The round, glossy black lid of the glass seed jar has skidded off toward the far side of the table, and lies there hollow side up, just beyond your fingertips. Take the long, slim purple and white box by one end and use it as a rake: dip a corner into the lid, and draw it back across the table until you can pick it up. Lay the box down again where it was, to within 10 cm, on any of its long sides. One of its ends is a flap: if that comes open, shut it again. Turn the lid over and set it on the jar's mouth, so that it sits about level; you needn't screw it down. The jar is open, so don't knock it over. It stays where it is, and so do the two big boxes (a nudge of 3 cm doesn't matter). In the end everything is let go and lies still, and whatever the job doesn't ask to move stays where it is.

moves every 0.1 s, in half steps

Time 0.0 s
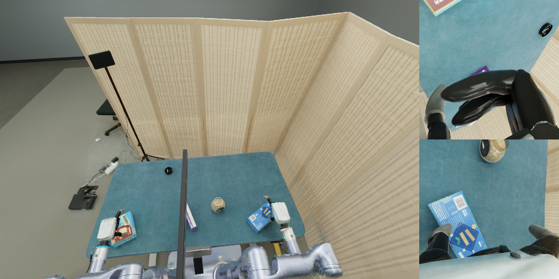C547 R581753343461579547487445583104e605691270 L378752327552568551482450585103e367685252

L508502501500502504500
L514506501501504506500
L540514503503508512500
L556522505504512522500
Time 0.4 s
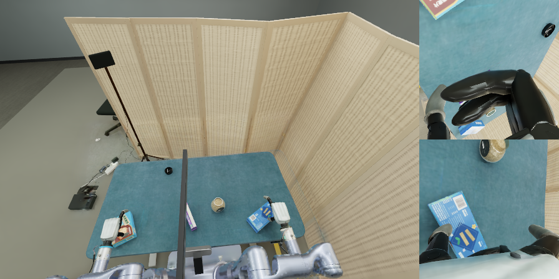C547 R581753343461579547487445583104e605691270 L382754327547573550491448585103e367688252

L570524506506516523495
L572526508506516525495
L572526508504514524500
L574526506504516524500
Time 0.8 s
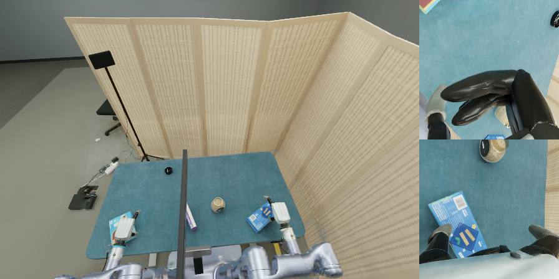C547 R581753343461579547487445583104e605691270 L395759329536579549510445583100e367696254

L574528506504516524496
L574528506504516524500
L574526506504516524500
L574526504504516524500
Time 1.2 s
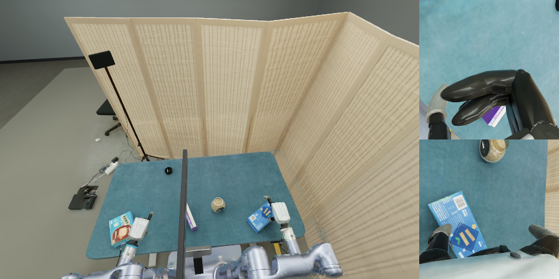C547 R581753343461579547487445583104e605691270 L409765330524584548531446579095e369704256

L574528504504516524495
L574528506504516524495
L574526506504516524500
L574526506504516524500
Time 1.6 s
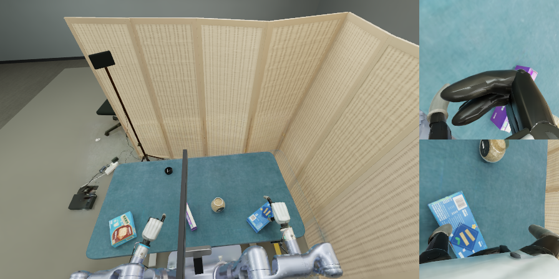C547 R581753343461579547487445583104e605691270 L423771331512586549549452573090e371712258

L574526504506516525495
L574526506506516525495
L572528506504516526495
L572528506504516526500
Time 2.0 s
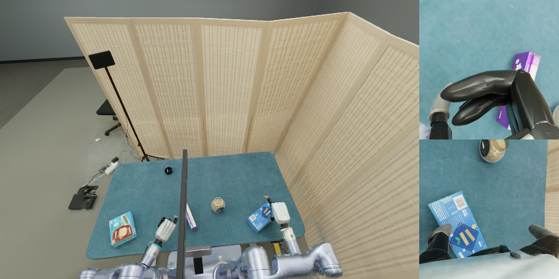C547 R581753343461579547487445583104e605691270 L437776332500586552566461565083e376720261

L572528506504516526500
L572528506504514526500
L572528506504514526496
L572528506502516524500
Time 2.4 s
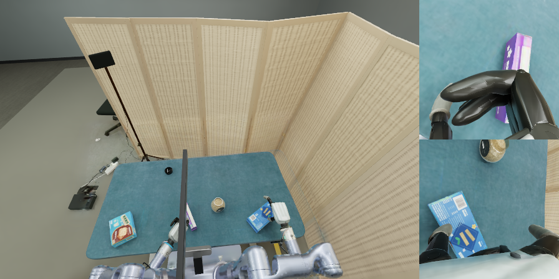C547 R581753343461579547487445583104e605691270 L451782334488582555579474556078e381728264

L566528506502514524500
L558524505502512522500
L546518502501510514500
L536514503501508512495
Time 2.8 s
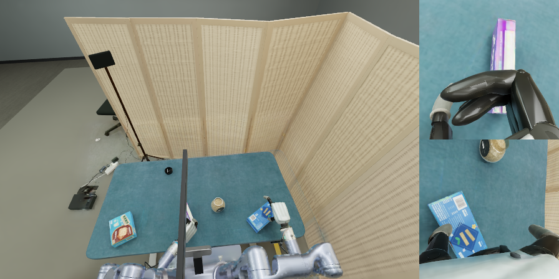C547 R581753343461579547487445583104e605691270 L461786334481579558586485549076e386733267

L530514505503506512495
L528512502501506508500
L522508502501504508500
L516506501501504506500
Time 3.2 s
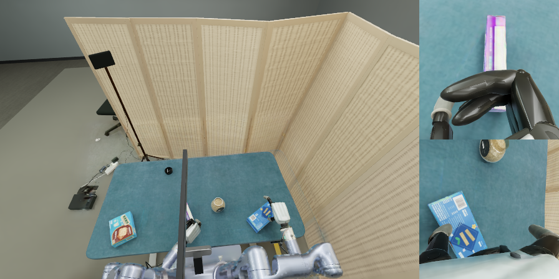C547 R581753343461579547487445583104e605691270 L466788335477577560589491545072e389736268

L514506501500504504500
L510506501
L512504501500502504500
L512506501501502506500
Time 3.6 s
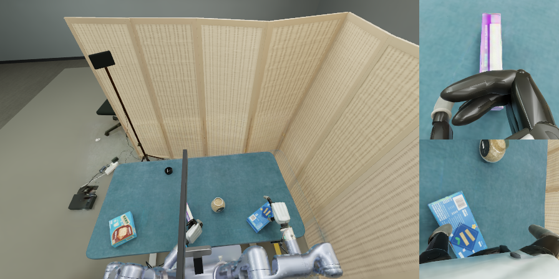C547 R581753343461579547487445583104e605691270 L468789335476576561590493544072e391737268

L514506501
L508504501
hold
hold
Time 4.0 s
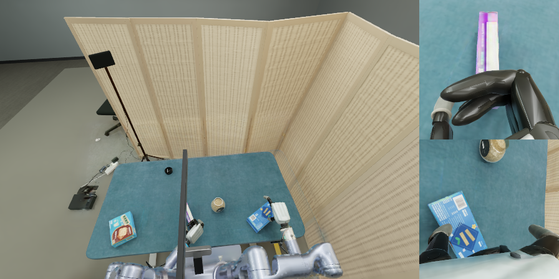C547 R581753343461579547487445583104e605691270 L469789335476575561590494544072e392738269

hold
L500510502
L500520500
L500538500
L502552498500502502500
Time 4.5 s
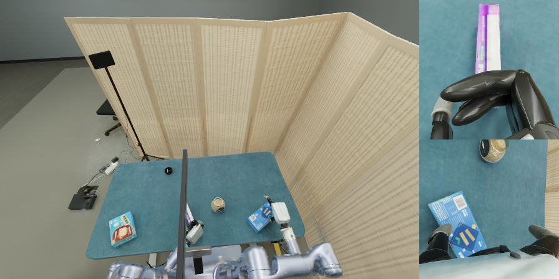C547 R581753343461579547487445583104e605691270 L469795335476576560590494544072e394739269

L500544498
L502526498
L502510500502500500460
L502504500502500500460
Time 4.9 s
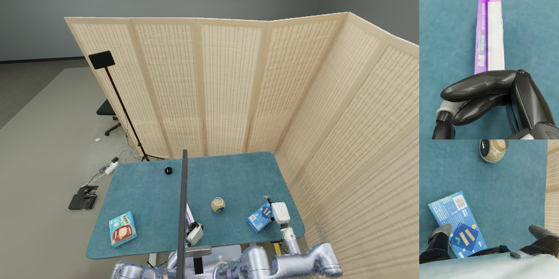C547 R581753343461579547487445583104e605691270 L469800335475575561590495543046e396741270

L502500500500500500460
L502500500500500500470
L500490502500500498470
L498482504500500498471
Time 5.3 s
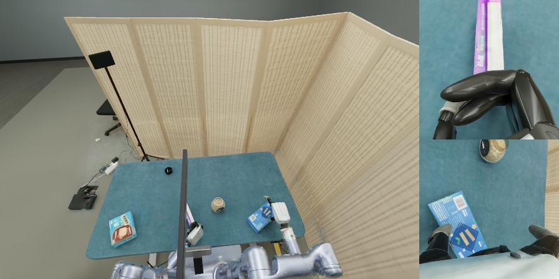C547 R581753343461579547487445583104e605691270 L469800335475575561590495543035e396740270

L495448512
L492420517
L492406521
L490410519
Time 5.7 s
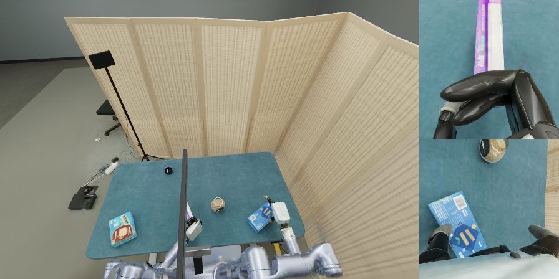C547 R581753343461579547487445583104e605691270 L468785339475575561590495543035e389735271

L495436514
L497462508e485482513
L500484502e493490511
L500490502
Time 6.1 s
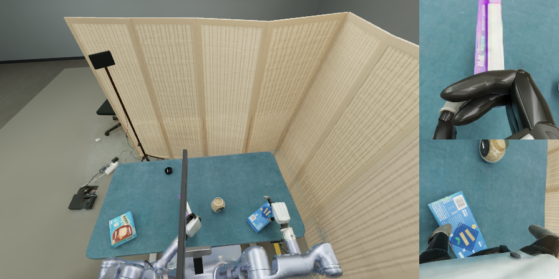C547 R581753343461579547487445583104e605691270 L467778340475576561590494543035e386732272

L500496500
L500496502
L500496502
L500496502
L500496502
L500496502
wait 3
L497498506
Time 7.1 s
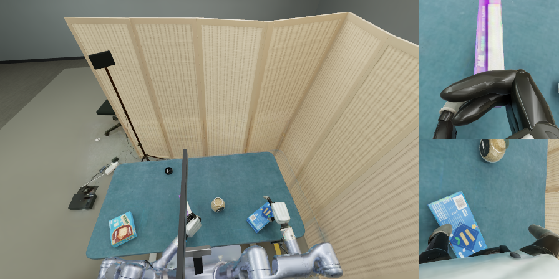C547 R581753343461579547487445583104e605691270 L467778340475575561590494543035e386732272

L495496512500498498490
L487494531497494490490
L478494548495490486490
L469490562497488486490
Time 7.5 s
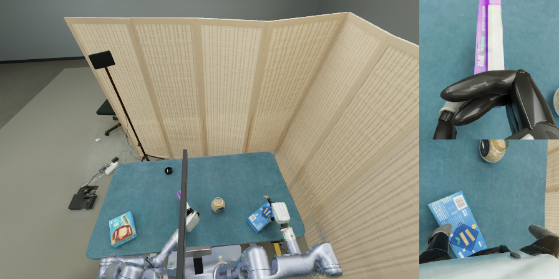C547 R581753343461579547487445583104e605691270 L464776347479579558587488548035e386730275

L468490564495488484490
L468490566495486484490
L466490567495486484490
L468490566495486484490
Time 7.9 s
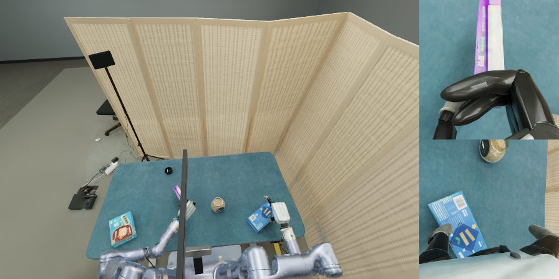C547 R581753343461579547487445583104e605691270 L458773361485583553579478557035e385728278

L466490567497486484490
L468490566495486484490
L466490567497486484490
L468488568496486482490
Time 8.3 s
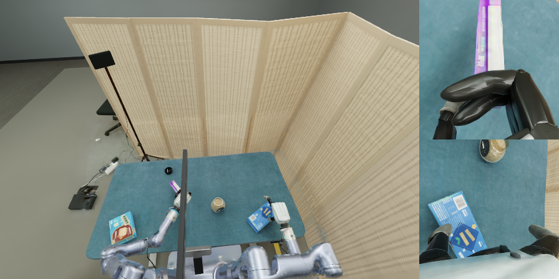C547 R581753343461579547487445583104e605691270 L452771374491586550570470565035e386727283

L466490567495486484490e505484533
L468488566495486484490e507484535
L466488567497486484490
L466488567496486482490
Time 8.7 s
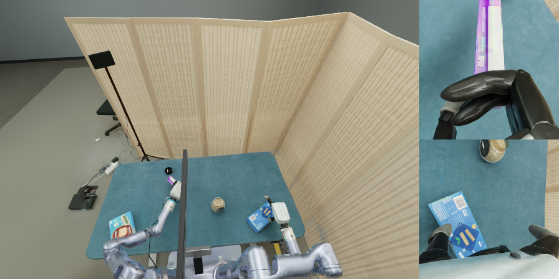C547 R581753343461579547487445583104e605691270 L446768387499589546558463572035e387724289

L466490567495486484490
L468490566495486484490
L468490566496486482490
L468490566494486481490
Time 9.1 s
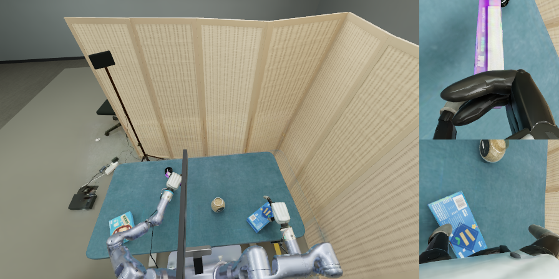C547 R581753343461579547487445583104e605691270 L439766401506590544546458579035e391723294

L468490568495486484490
L468490566496486482490
L468490566496486482490
L471490562495486484490e527482536
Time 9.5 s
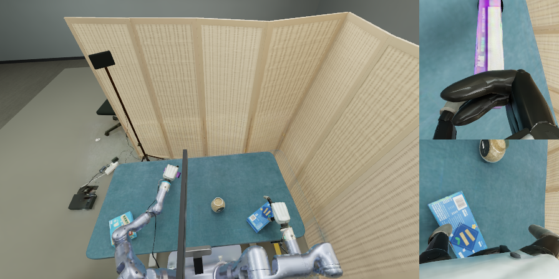C547 R581753343461579547487445583104e605691270 L433763414514590542532456584035e395721300

L475492552495488486490e525482534
L478494540497492490490
L479496534497494492490
L484498527497494494490
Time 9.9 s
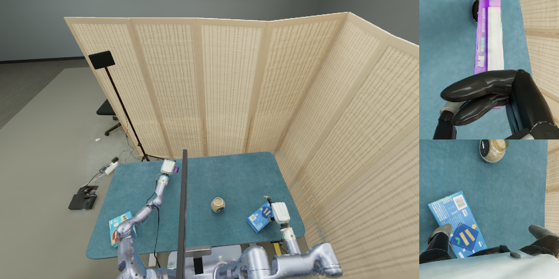C547 R581753343461579547487445583104e605691270 L430762421519589541524455586035e399719305

L488498521498494496490
L492500517499496494490
L493502515498496496490
L491500513498496498490
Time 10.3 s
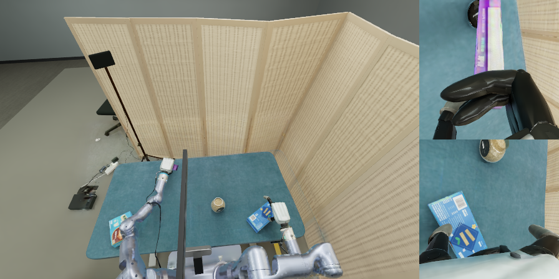C547 R581753343461579547487445583104e605691270 L428761425521589541520455587035e402718307

L495502508
L493502507498498496490
L493502509
L491500509498498498490
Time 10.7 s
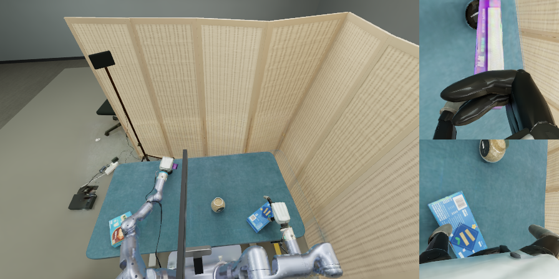C547 R581753343461579547487445583104e605691270 L427760427522589541518455588035e404717309

L496502506
L498502502
L496502500
L498504500
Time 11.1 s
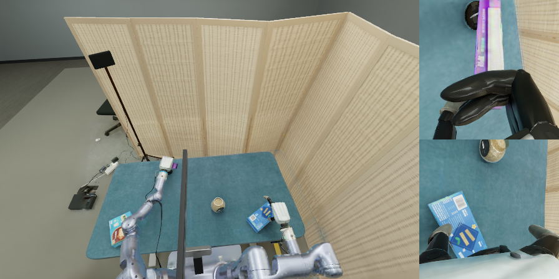C547 R581753343461579547487445583104e605691270 L427760428522589541518455588035e404717309

L498504500
L498504500
hold
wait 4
L496510500
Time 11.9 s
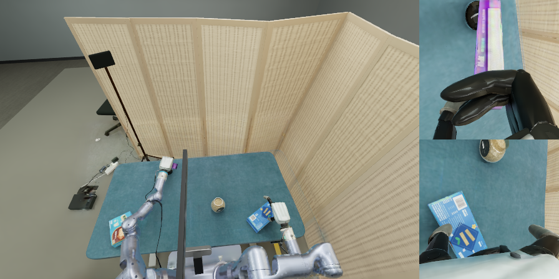C547 R581753343461579547487445583104e605691270 L427761428523589540517456588035e405717309

L492522499
L490534499
L492540501
L498534496
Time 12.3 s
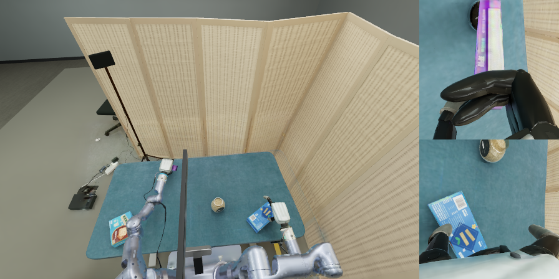C547 R581753343461579547487445583104e605691270 L426768428524589540517456588035e408719309

L501524488501500506490
L511510469
L514506451
L523498440501498494490
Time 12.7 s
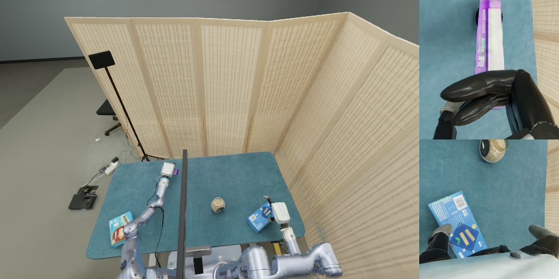C547 R581753343461579547487445583104e605691270 L428771421520589540519456588035e404723304

L520498433
L524498430501500492490
L524500428501500494490
L522502428
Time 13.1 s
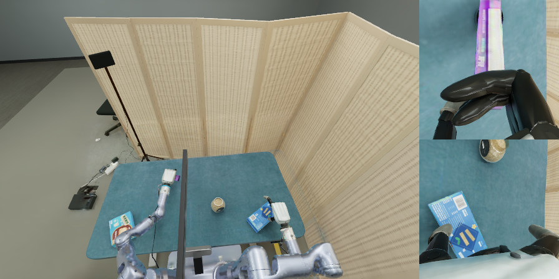C547 R581753343461579547487445583104e605691270 L433770407521589541518455588035e397728295

L526502428e477510464
L524500430e479508468
L522500430
L520498429
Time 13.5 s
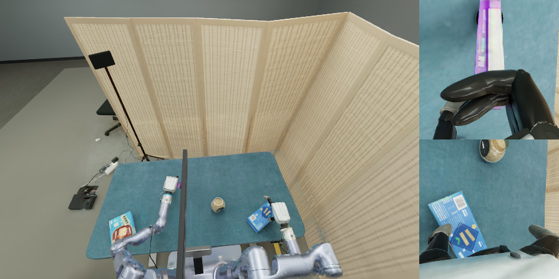C547 R581753343461579547487445583104e605691270 L438771393521589541518456588035e393731288

L522500430
L524500430
L524500430
L524498434e494508473
